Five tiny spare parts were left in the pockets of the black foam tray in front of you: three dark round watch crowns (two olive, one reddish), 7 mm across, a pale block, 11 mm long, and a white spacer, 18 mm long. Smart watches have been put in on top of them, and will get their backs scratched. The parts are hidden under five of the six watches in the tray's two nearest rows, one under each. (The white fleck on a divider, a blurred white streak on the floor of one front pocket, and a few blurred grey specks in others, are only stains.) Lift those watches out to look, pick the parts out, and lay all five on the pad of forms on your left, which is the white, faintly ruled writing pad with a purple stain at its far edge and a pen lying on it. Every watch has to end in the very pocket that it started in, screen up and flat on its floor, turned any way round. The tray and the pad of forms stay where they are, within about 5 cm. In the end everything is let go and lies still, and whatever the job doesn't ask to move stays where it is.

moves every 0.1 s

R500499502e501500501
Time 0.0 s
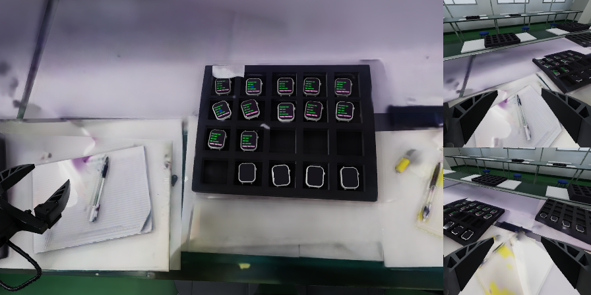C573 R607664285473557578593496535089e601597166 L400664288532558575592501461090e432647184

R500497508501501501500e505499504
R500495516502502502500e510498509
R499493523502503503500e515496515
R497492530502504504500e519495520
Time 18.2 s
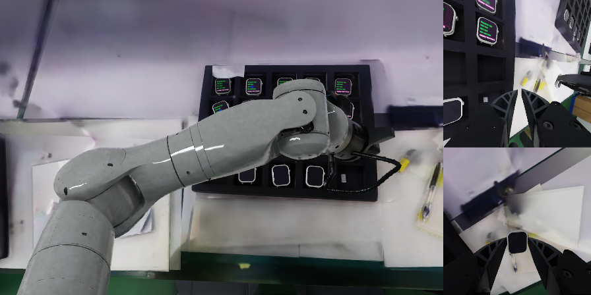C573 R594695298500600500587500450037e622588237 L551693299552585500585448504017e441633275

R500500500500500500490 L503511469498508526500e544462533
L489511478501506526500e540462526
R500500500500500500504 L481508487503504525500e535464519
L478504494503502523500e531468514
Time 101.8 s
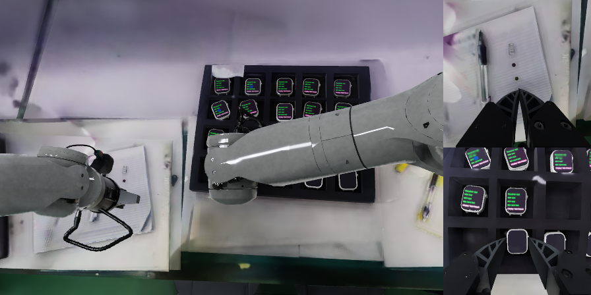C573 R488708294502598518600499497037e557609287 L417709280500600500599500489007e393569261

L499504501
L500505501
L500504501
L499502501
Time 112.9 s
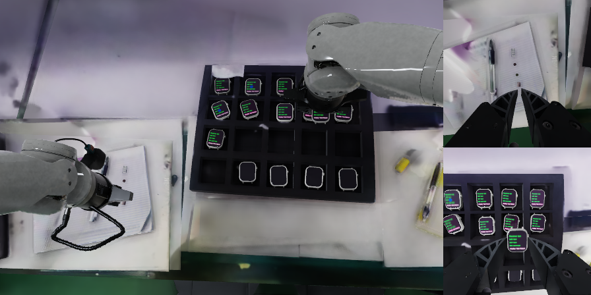C573 R522697322504600504600497493037e579595284 L417699280500600500599500488017e393561256

R387506476500500502500e432543514
R398502465497501504500e439538505
R432500472497501503500e459525500
R471499487e482511499
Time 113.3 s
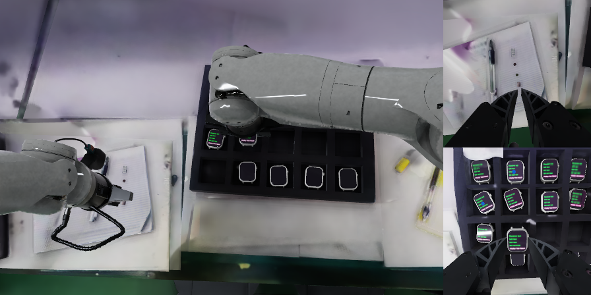C573 R488698312500600501600500493037e559608287 L417699280500600500599500488017e393561256

R495500498
R500500501
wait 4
R500504500
R500507499499500501500
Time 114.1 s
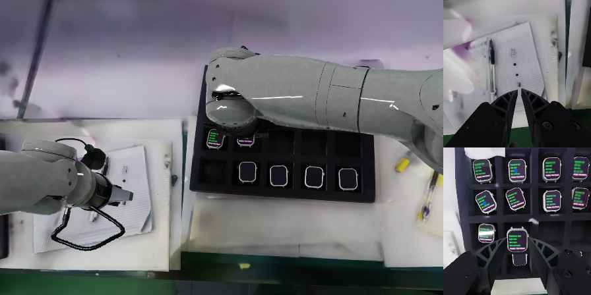C573 R488699312500600501600500492037e558609287 L417699280500600500599500488017e393561256

R500507499
R501508500
R501508500
R500508499e500509497
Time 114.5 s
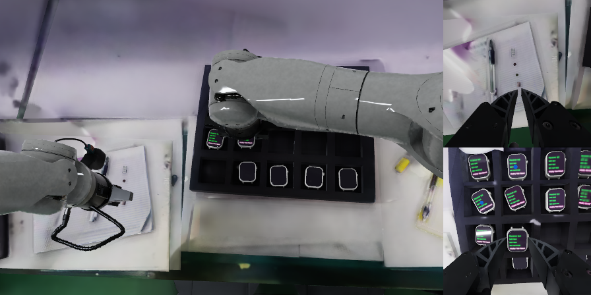C573 R488702312500600501600500492037e558610286 L417699280500600500599500488017e393561256

R500507499e500509497
R499505498
R500504500
R499504500
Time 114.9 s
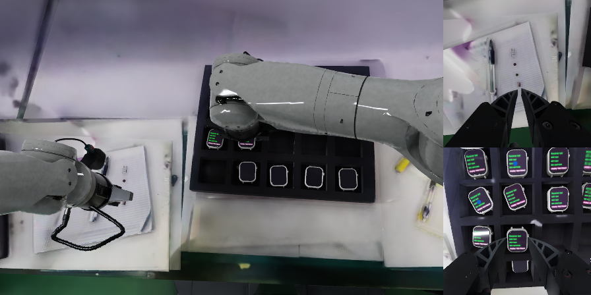C573 R488704312500600501600500492037e557613285 L417699280500600500599500488017e393561256

R499505500
R500505499
R500505499
R500505499
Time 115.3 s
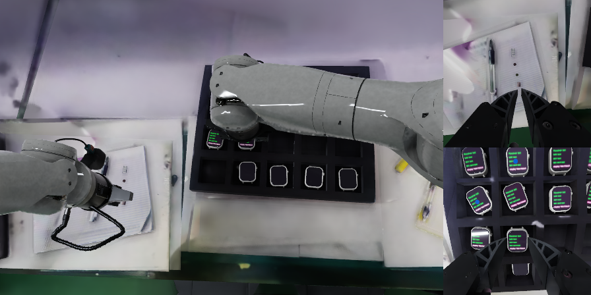C573 R488705312500600501600500492037e557614285 L417699280500600500599500488017e393561256

R500505499
R500505499
R500505499
R500505499
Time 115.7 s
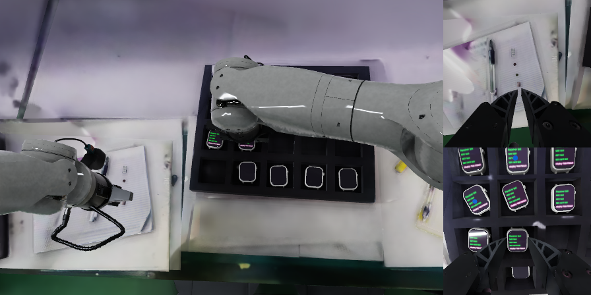C573 R488707312500600501600500492037e556614285 L417699280500600500599500488017e393561256

R500504500
R500503500
hold
hold
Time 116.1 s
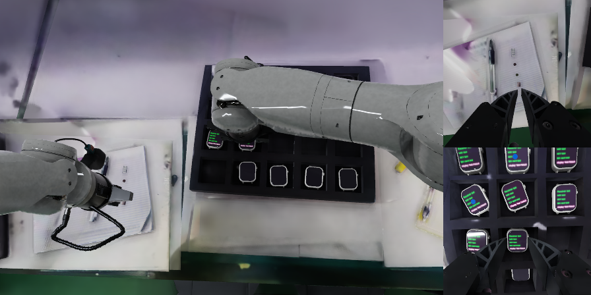C573 R488708312500600501600500492037e556615285 L417699280500600500599500488017e393561256

hold
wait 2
R500500499500499500514
R500500500500499500506
R500493500
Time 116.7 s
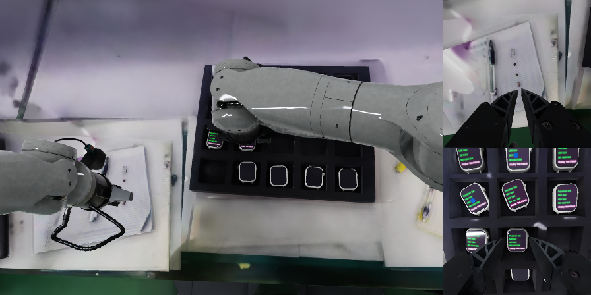C573 R488708312500600501600500493044e556614285 L417699280500600500599500488017e393561256

R499487500
R500484501
R501484501
R501484501
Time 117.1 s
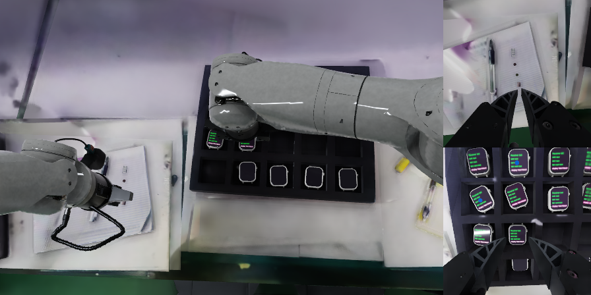C573 R488702311500600501600500493043e557612286 L417699280500600500599500488017e393561256

R500484501
R500486501
R501492501
R501497501
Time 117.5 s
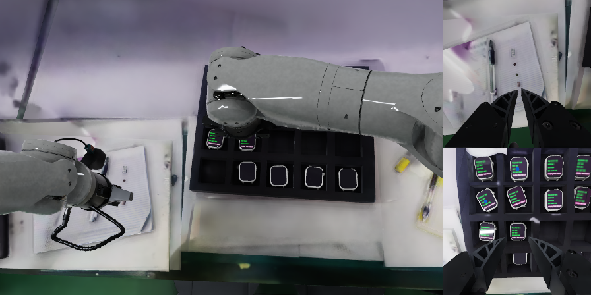C573 R487698311500600501600501494043e558610286 L417699280500600500599500488017e393561256

hold
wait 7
R495500502500501500500e495501500
R481500505500503500500e481503500
R465501506500506500500e464505499
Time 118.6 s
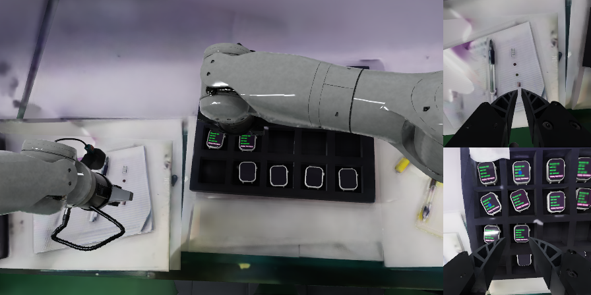C573 R483698314500600501599500489043e554611286 L417699280500600500599500488017e393561256

R457501503500507500500e456506496
R460500500499506500500e458505494
R471500497499504500500e470503495
R487500498e486501497
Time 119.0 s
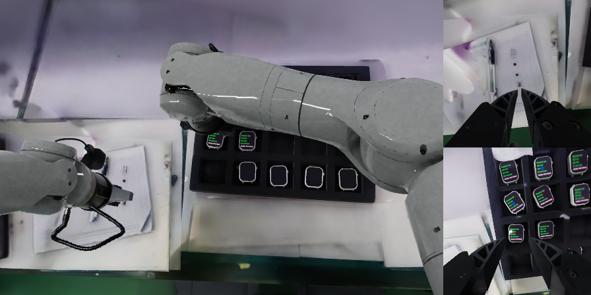C573 R470698314500600501598500482043e540612285 L417699280500600500599500488017e393561256

R497501499
hold
hold
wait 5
R500504500
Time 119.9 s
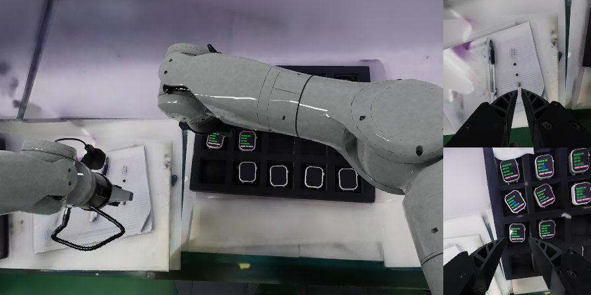C573 R470698314500600500598500482043e539612284 L417699280500600500599500488017e393561256

R500508500
R500509500
R501508500
R501507500
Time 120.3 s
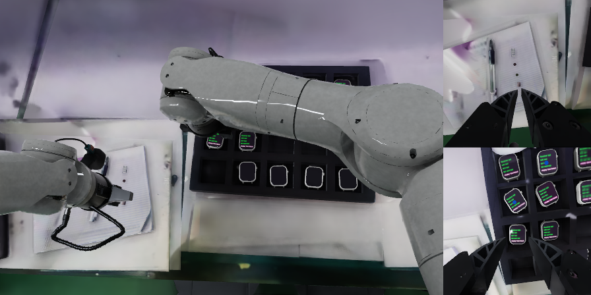C573 R470701314500600500598500482043e539614284 L417699280500600500599500488017e393561256

R501507500e499509496
R500507500e499509496
R499505499
R500504501
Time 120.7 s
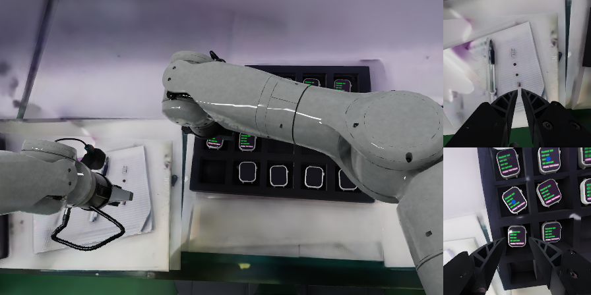C573 R470704314500600500598500482043e538616283 L417699280500600500599500488017e393561256

R500504501
R500505500
R500505500
R500505500
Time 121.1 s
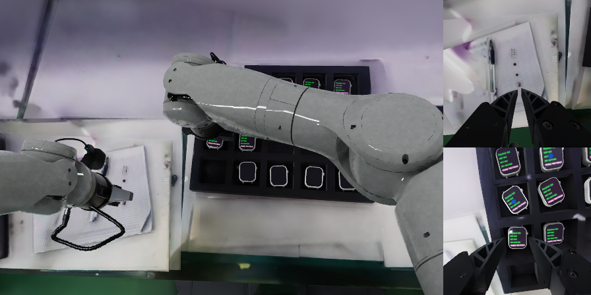C573 R470705314500600500598500482043e538617282 L417699280500600500599500488017e393561256

R500505501
R500505501
R500505500
R500505500
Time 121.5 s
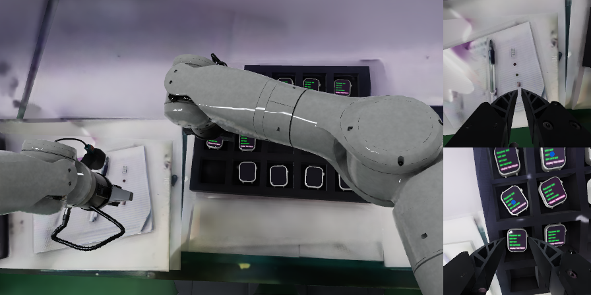C573 R470707314500600500598500482042e537618282 L417699280500600500599500488017e393561256

R500505499
R499504499
R499502499
hold
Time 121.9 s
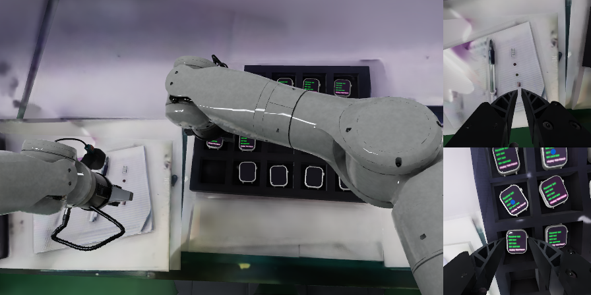C573 R470708314500600500598500482042e537618282 L417699280500600500599500488017e393561256

hold
hold
R499501500500500500488
R499501500500500500488
R500500500500500500493
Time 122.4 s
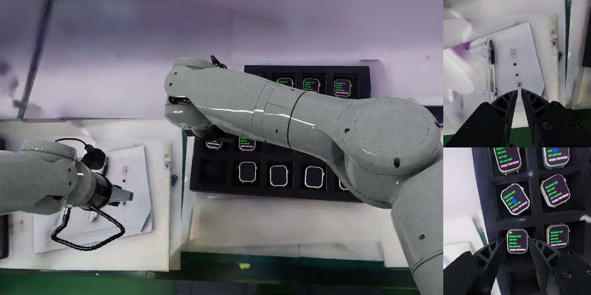C573 R469708314500600500598500482037e537618282 L417699280500600500599500488017e393561256

R501500500500500500494
R501500500500500500494
R501494501500500500504
R501488501
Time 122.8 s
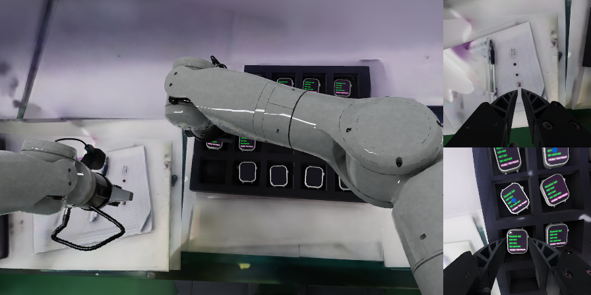C573 R470707313500600500598500482037e537618282 L417699280500600500599500488017e393561256

R500484502
R500483501
R500483501
R500484502
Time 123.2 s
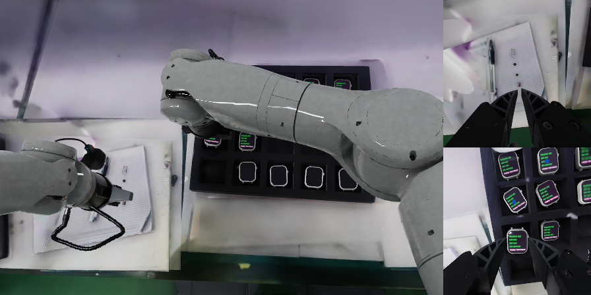C573 R470701313500600500598500482037e539615283 L417699280500600500599500488017e393561256

R500486502
R500492501
R500496501
hold
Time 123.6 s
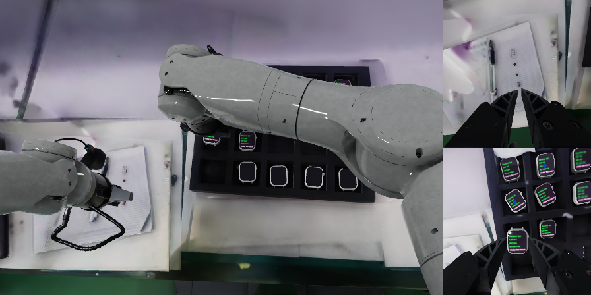C573 R470698314500600500598500482037e540614284 L417699280500600500599500488017e393561256

hold
hold
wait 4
R506500503e505499501
R523501510e519497504
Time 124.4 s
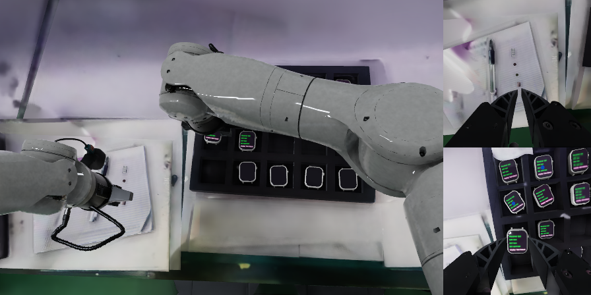C573 R472698314500600500598500482037e543613284 L417699280500600500599500488017e393561256

R545501519501500499500e536494507
R564500524e551490506
R574498521501499499500e561487503
R579496515e565485497
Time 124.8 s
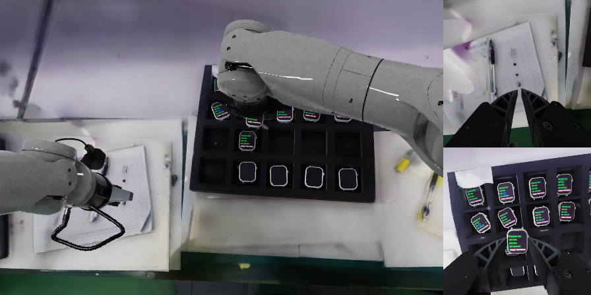C573 R497697322501600501599499483037e562609286 L417699280500600500599500488017e393561256

R576494507e563484492
R566493500499501500500e555484488
R551494496e543487487
R531496496499501501500e527492491
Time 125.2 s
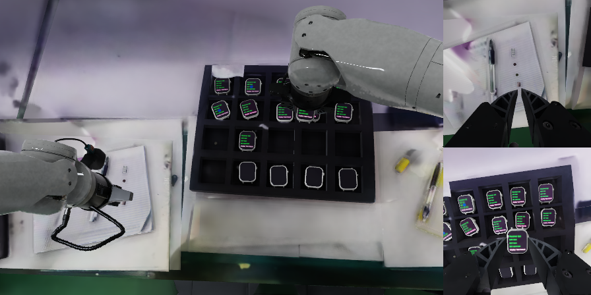C573 R521694323501600501598499482037e581604282 L417699280500600500599500488017e393561256

R512499497e511497496
R502500499
hold
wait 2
L499499506500502501500e504499505
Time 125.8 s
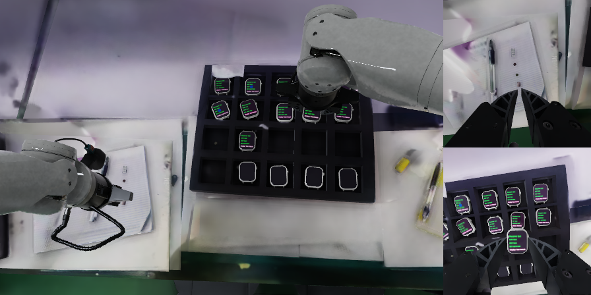C573 R522694322500600500598500481037e584603281 L417699280500600500599500488017e394561257

L500496522501507503500e513496516
L506492543501513506500e526494531
L522492558501519507500e540495543
L547495563501524505500e551501550
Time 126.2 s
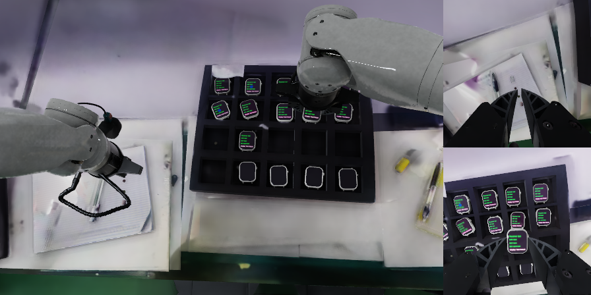C573 R522694322500600500598500481037e584603281 L423696299493600503595507468017e405560269

L574501555500526501500e558508550
L595507539498526498500e560515545
L602510520496523496500e557520536
L591510505496518495500e546520526
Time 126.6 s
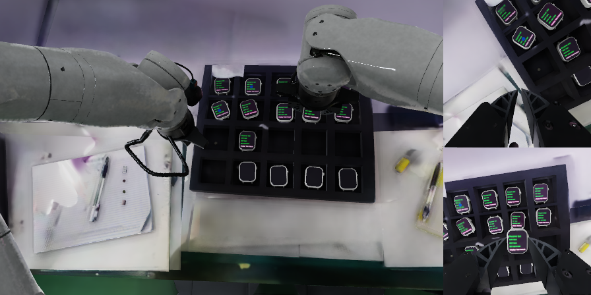C573 R522694322500600500598500481037e584603281 L459697313497600502579503439017e426564284

L560507497497511496500e529514514
L525504496498505498500e513506506
L505502499
hold
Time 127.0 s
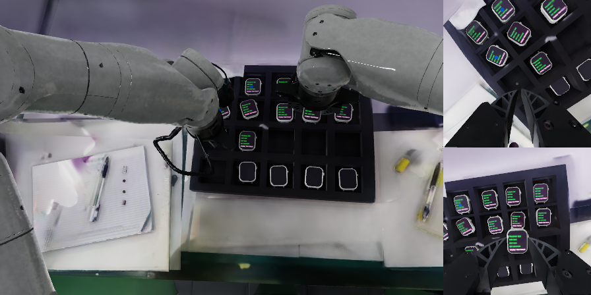C573 R522694322500600500598500481037e584603281 L470699312500600500575500434017e433567287

hold
hold
L499505500
L499509501
L499510502
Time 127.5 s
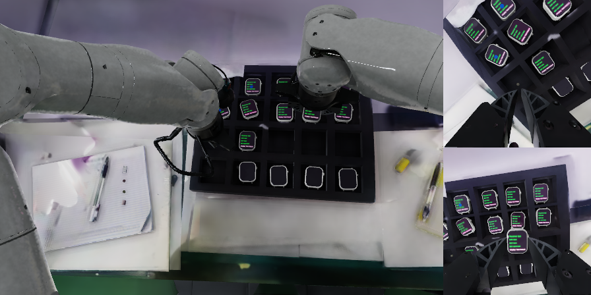C573 R522694322500600500598500481037e584603281 L470701313500600500575500434017e433569288

L500507502
L500507501
L500507500
L500508500
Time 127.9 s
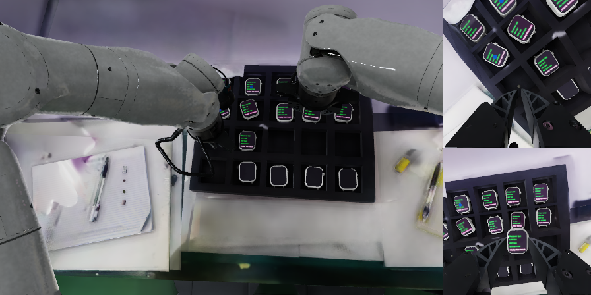C573 R522694322500600500598500481037e584603281 L470704313500600500575500434017e434571289

L501507501
L501506500
L501505500
L500505500
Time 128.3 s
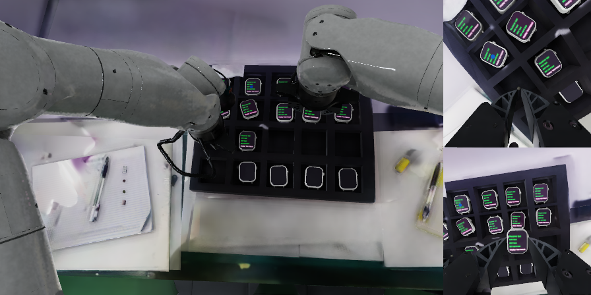C573 R522694322500600500598500481037e584603281 L470706313500600500575500434017e434573289

L500505501
L500504501
L501504501
L501504500
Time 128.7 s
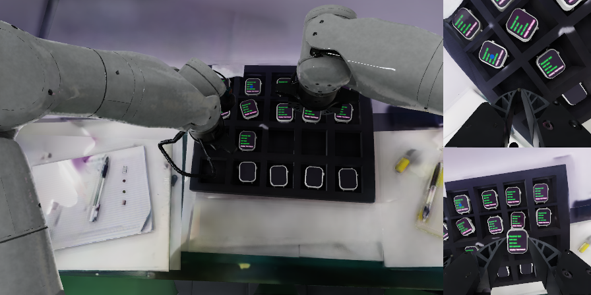C573 R522694322500600500598500481037e584603281 L470707313500600500575500434017e435574290

L501504500
L500504501
L500504501
L500504500
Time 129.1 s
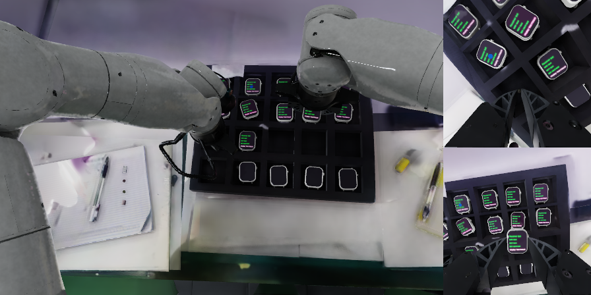C573 R522694322500600500598500481037e584603281 L470709313500600500575500434017e435575290

L500504500
L501504501
L501503501
hold
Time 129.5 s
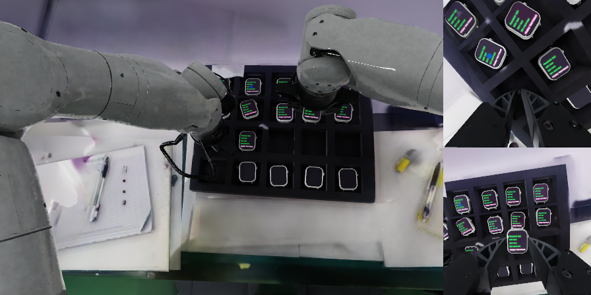C573 R522694322500600500598500481037e584603281 L470710313500600500575500434017e435576290

hold
hold
L501501500501500500489
L501501500501500500489
L500501500500500500494
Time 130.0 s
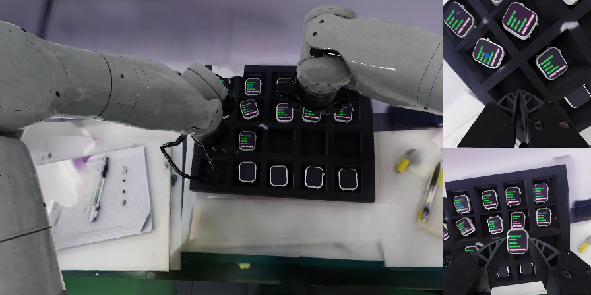C573 R522694322500600500598500481037e584603281 L470710312500600500575500433006e435576290

L499499503
L499499501
hold
L500493500500500500506
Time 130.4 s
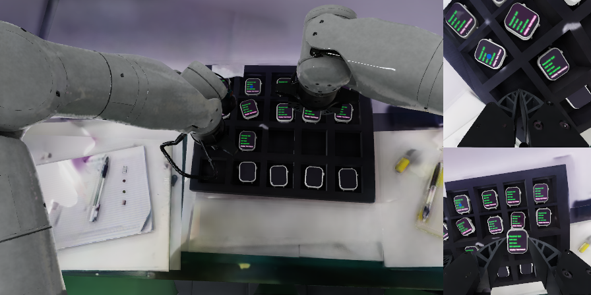C573 R522694322500600500598500481037e584603281 L470709313500600500575500433006e435575290

L500487500
L500484501
L500484502
L501484502
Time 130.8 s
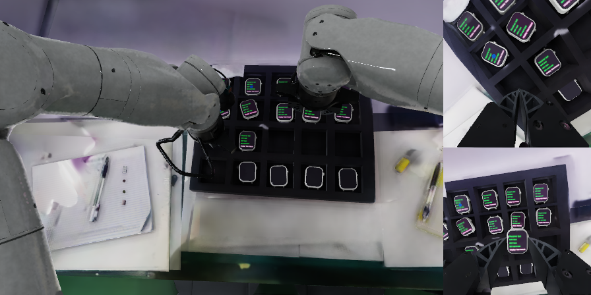C573 R522694322500600500598500481037e584603281 L470704313499600499574500433006e434571289

L501484501
L501483501
L501486501
L501492501
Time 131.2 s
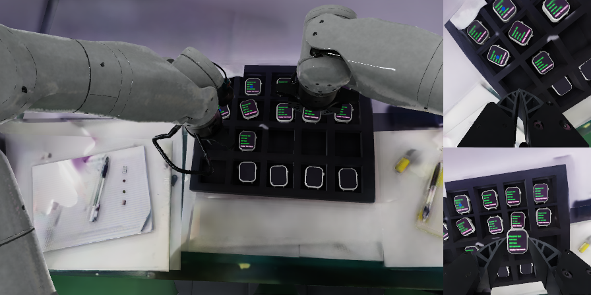C573 R522694322500600500598500481037e584603281 L470699313500600500574500433006e433567287

L500497500
hold
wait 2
L492499501501498500500e495498498
L468497502502494502500e485493493
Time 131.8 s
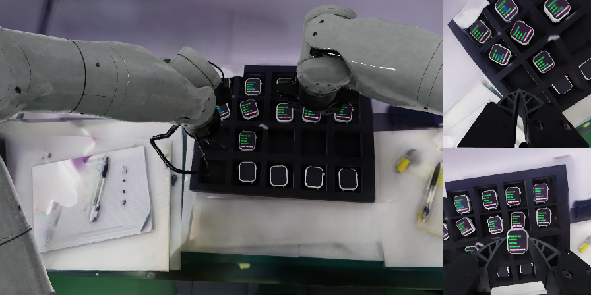C573 R522694322500600500598500481037e584603281 L467698313499600500576501435006e430566286

L437495500503489505500e471487485
L415492492504485506500e459483477
L407492478504482505500e451482468
L412494462503479503500e447485460
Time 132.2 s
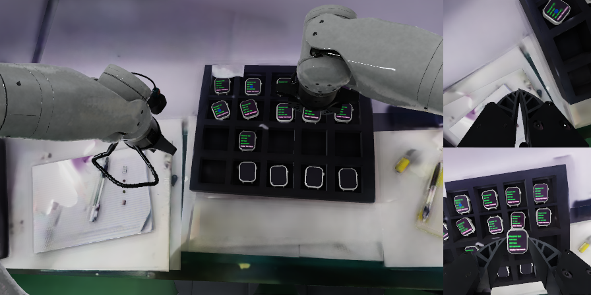C573 R522694322500600500598500481037e584603281 L433696307491600504588510453006e415560276

L428498447501478500500e447491454
L452503439500478497500e451497452
L476506438499480494500e457503454
L495508444499484492500e466507459
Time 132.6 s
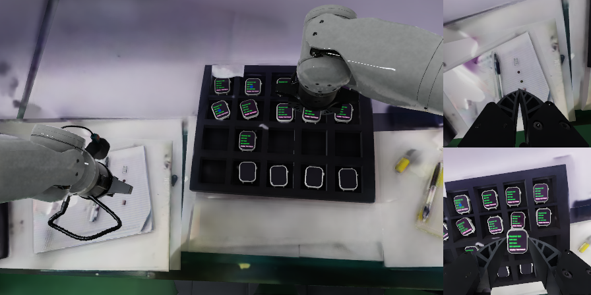C573 R522694322500600500598500481037e584603281 L416698283495600501598505480006e397559259

L506507458499488493500e475509468
L508504475499493495500e485507480
L505501492501497498500e494503491
hold
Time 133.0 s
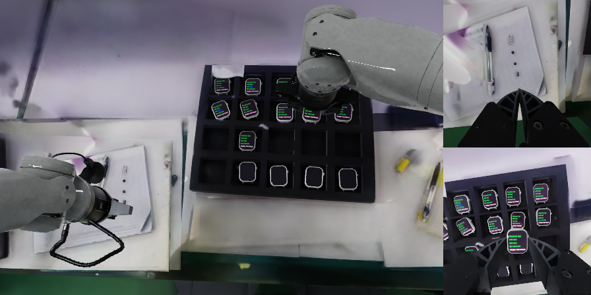C573 R522694322500600500598500481037e584603281 L417699274500600500599500488006e391561252

hold
hold
hold
R495502500e496501502
R480504501501499499500e483504507
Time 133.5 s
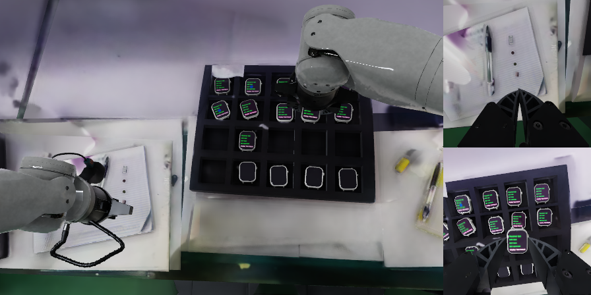C573 R521694323500600500598500482037e581604282 L417699274500600500599500489006e391561252

R459508500502499498500e466507512
R441510497503499498500e451510514
R430510493504499498500e442511511
R424508487505499498500e436511507
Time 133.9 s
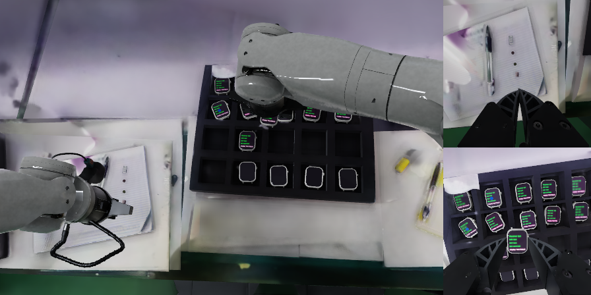C573 R497698322503600506598498481037e562607286 L417699274500600500599500489006e391561252

R424505481505499499500e437509501
R431503478504499500500e443507497
R446501480503499500500e455505494
R467500487e472503495
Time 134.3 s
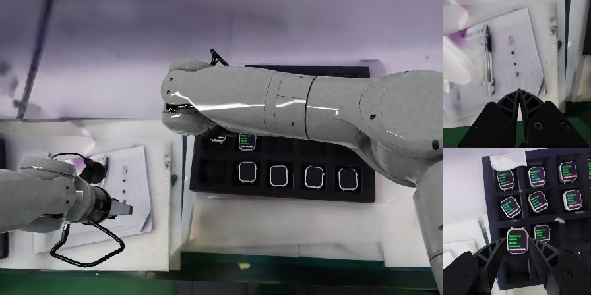C573 R471698314503599511598499483037e542610286 L417699274500600500599500489006e391561252

R487500495e489501498
hold
hold
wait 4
R500503499 L500506500
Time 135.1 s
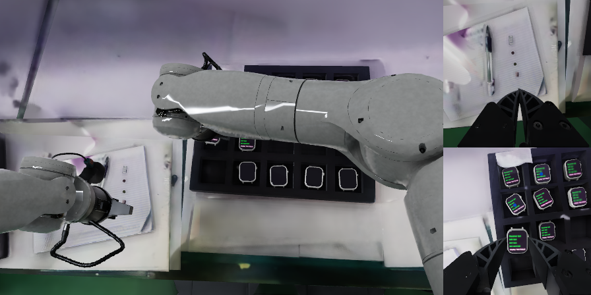C573 R470699314503599511598499482037e539610285 L418699274500600501599500488006e390562252

R500505499 L500512500
R500505500 L499512500
R499507501 L499509499
R499510501 L500506500
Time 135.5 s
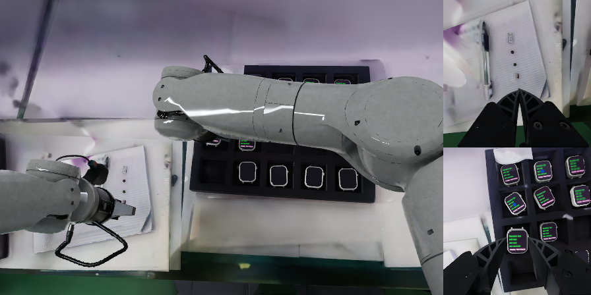C573 R470701314503599511598499482037e539611285 L417703274500600500599500488006e390565253

R500511500e500510497 L500505500
R500509500e501510497 L500505501
R499508499 L499505500
R499507500 L499504500
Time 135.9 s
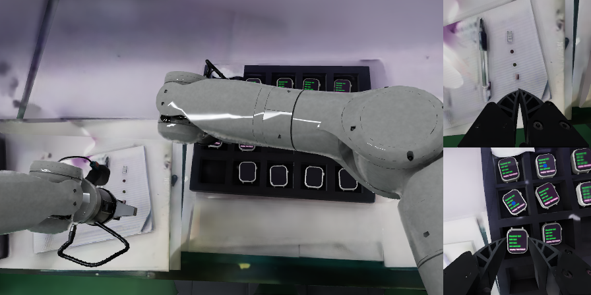C573 R470705314504599511598499482037e538614284 L417705274500600500599500488006e389567254

R499506500 L500503500
R500506500 L500503501
R500506501 L500503501
R499505500 L499503501
